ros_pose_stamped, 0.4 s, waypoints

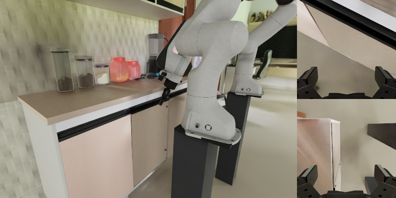R 329 -377 684, 2 1 -100, -100 0 -2, 85. L 319 198 305, 38 17 -91, 47 -88 3, 85. Camera -226 955 603, 63 -73 -29, -76 -65 0
right_pose: {position: {x: 0.3287, y: -0.3766, z: 0.6836}, orientation: {x: -0.708, y: 0.706, z: -0.003, w: 0.008}}
right_gripper: {position: 0.0850}
left_pose: {position: {x: 0.3186, y: 0.1985, z: 0.3055}, orientation: {x: -0.948, y: -0.240, z: -0.207, w: 0.036}}
left_gripper: {position: 0.0850}

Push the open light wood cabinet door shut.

finished: true
